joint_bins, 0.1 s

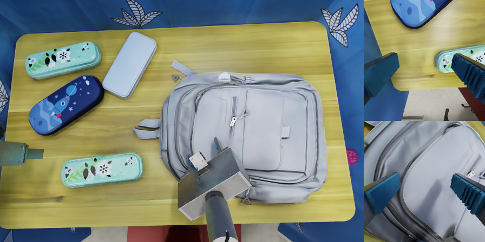R joints 136 -102 11 90 9 -100 -137, 387 -54 72, 57 6 -82, 54 -78 32, 74. L joints -122 -78 112 -117 -33 138 -38, 371 377 141, 2 -1 -100, -4 -100 1, 74. Camera 359 -13 654, 18 3 -98, 3 -100 -3

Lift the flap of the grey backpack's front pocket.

128 128 129 129 128 127 127 255 128 128 128 128 128 128 128 255
